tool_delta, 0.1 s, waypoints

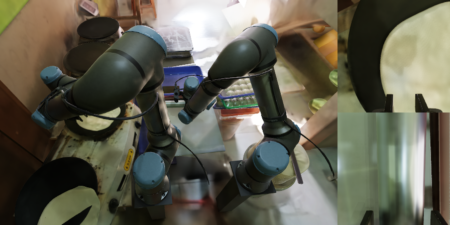R 119 977 819, -1 94 35, -2 -35 94, 65. L -448 804 582, 2 100 7, 56 -7 82, 28. Camera 1013, 0 80 61, 100 0 0

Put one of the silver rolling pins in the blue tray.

R510500501502500500460 L500500500501499500501
